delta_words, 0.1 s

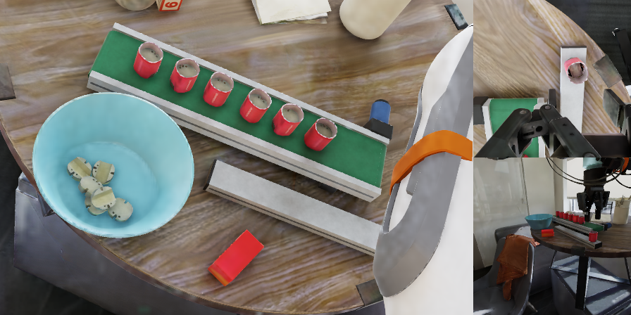R 437 604 280, 4 100 -2, -27 -1 -96, 55. Camera 711, 28 85 45, 95 -31 0

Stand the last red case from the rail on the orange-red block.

R right 8 down 6 near 5 tipaway 1 cw 1 tipleft 2 close 1
